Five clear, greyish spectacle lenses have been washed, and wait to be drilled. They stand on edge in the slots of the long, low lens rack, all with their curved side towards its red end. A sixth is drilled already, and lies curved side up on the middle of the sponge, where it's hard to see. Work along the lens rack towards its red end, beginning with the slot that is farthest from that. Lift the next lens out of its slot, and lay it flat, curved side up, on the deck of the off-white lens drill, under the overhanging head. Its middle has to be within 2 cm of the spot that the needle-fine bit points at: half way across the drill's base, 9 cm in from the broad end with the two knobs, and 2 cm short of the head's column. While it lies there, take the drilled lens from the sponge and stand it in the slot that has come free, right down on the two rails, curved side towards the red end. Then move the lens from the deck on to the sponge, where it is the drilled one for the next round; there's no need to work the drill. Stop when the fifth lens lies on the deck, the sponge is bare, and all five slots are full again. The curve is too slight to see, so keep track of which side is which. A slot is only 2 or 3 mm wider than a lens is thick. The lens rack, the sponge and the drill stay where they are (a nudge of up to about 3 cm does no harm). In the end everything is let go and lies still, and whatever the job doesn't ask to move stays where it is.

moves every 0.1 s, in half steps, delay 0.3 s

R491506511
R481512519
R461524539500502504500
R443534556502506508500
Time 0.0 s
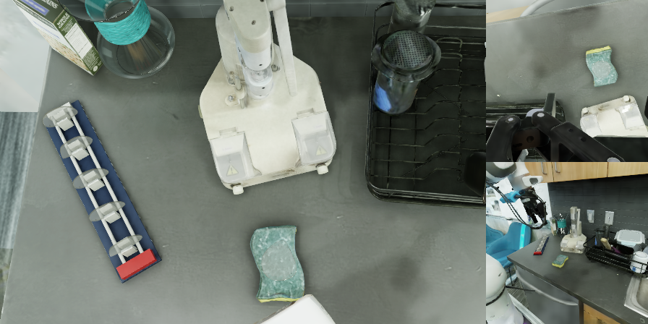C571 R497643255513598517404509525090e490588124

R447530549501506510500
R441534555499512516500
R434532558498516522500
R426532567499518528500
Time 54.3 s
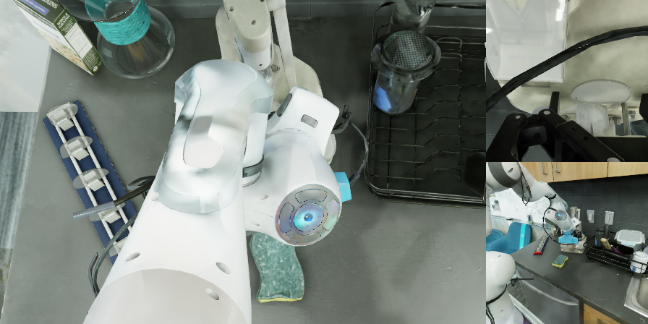C571 R489703344483575564403500474082e483585221

R499496494
R499496497
R499496497
hold
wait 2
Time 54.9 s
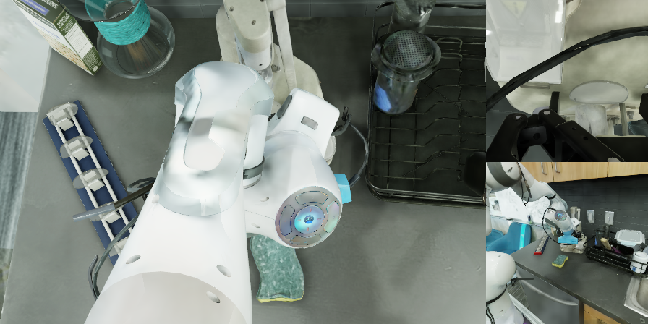C571 R489702343483574564403500474082e483585221

hold
hold
R499502502500500500488
R500502500500500500488
R500502500500500500484
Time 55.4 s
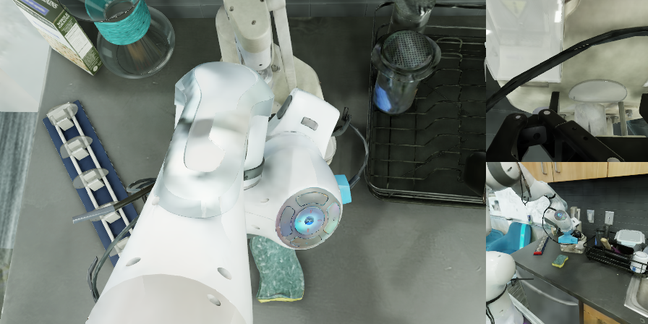C571 R489702343482574564403500474082e483584220

R502502501500500500495
R502502501500500500492
R502502501500500500495
R500502500500500500492
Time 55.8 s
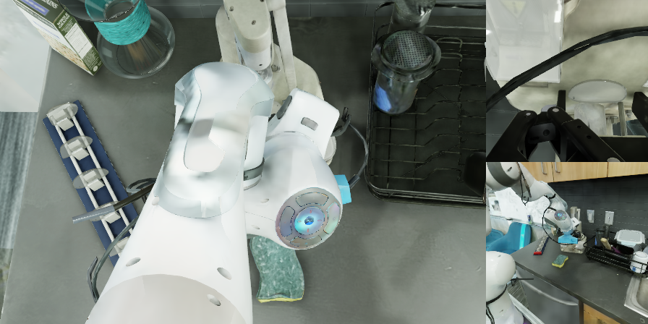C571 R489702343482574564404500474066e483584220

hold
R499504497498500499492
R499506497
R499504497498500499460
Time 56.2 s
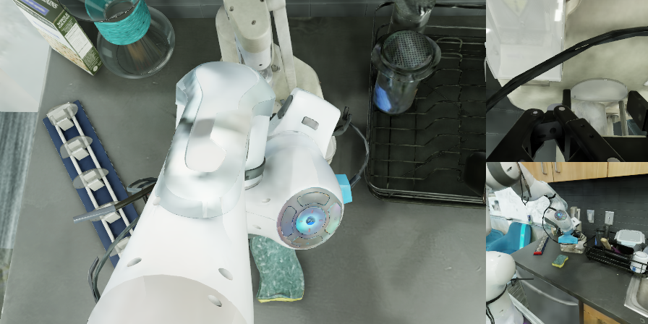C571 R489702343482574565404500474058e483584220

R501506498498500499460
R500492496498500499460
R503478492
R506462468498496499490
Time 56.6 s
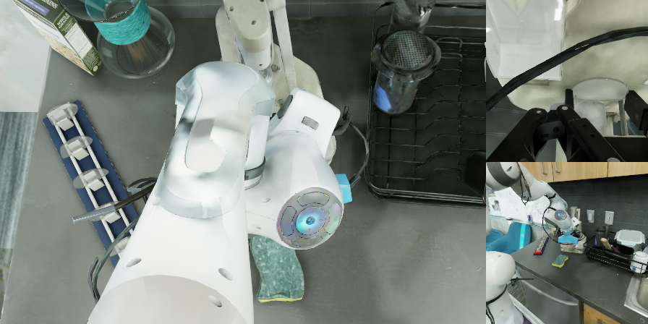C571 R489702343482574565404500473057e483584220

R510446444499492502490
R510448418499482502490
R509456401501472503490
R505468399501468506490
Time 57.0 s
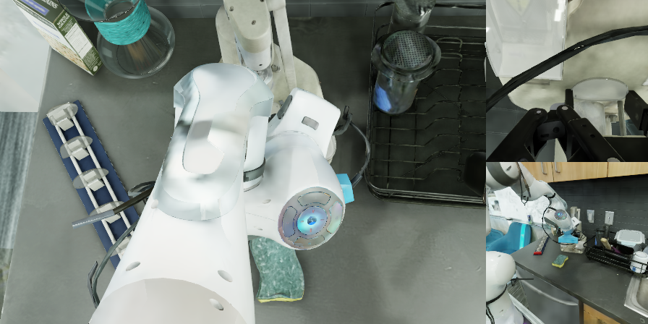C571 R489701341482575564404501471057e485582217

R505480396502464504490
R505486396501460503490
R503488407502462501490
R503490407502462501490
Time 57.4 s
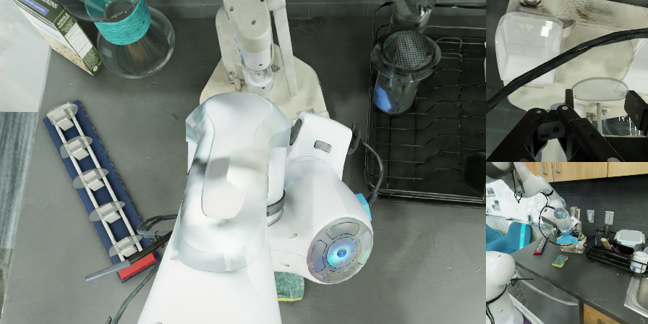C571 R490698328473575560409500459057e490577208

R501492406503460502490
R503490414503464502490
R504492412504464500490
R505492411504462500490
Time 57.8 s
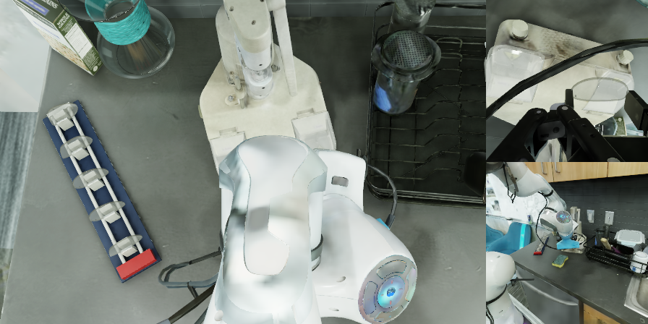C571 R490700314462576553418499442057e496573199

R505490429504468500490
R507494431504470500490
R508498429504468500490
R507494448504476500490
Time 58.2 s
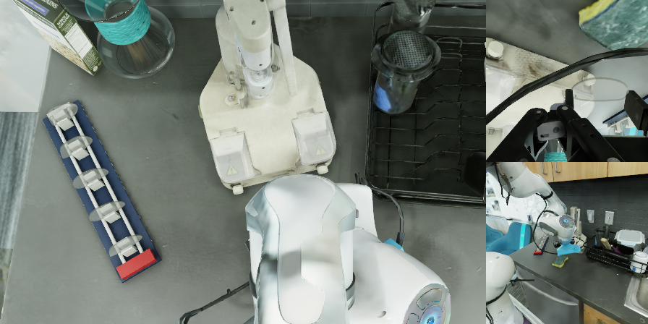C571 R490702301452575545430498428057e500572193

R509504453503478499490
R509508460503478499490
R509506470504482498490
R512514484504486498490
